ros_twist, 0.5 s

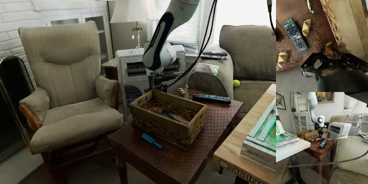R 585 20 20, -14 4 -99, 30 95 -1, 52. Camera -13 674 531, 68 -58 -44, -67 -74 -7

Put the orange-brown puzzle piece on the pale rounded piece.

twist: {linear: {x: -0.001, y: -0.001, z: 0.000}, angular: {x: 0.00, y: 0.00, z: 0.01}}
gripper: {position: 0.010}
